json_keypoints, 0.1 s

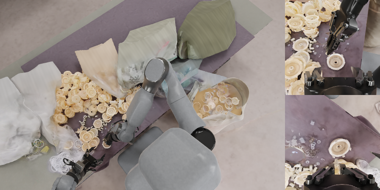R 324 152 55, 29 47 -83, -57 78 24, 10. L 284 205 77, 19 -61 -77, -96 -29 0, 72. Camera 121 6 1201, 23 -19 -95, -64 -77 0
{"right": {"points": [289.2, 95.9, 154.8, 332.9, 140.3, 51.2, 315.6, 164.1, 58.5]}, "left": {"points": [260.9, 278.3, 169.3, 239.6, 191.6, 76.9, 327.6, 218.5, 77.2]}}

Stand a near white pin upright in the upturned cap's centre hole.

{"right": {"points": [273.3, 90.9, 150.3, 320.3, 143.8, 52.7, 304.1, 160.8, 57.0]}, "left": {"points": [261.0, 278.2, 169.4, 239.5, 191.4, 77.0, 327.8, 218.4, 77.3]}}
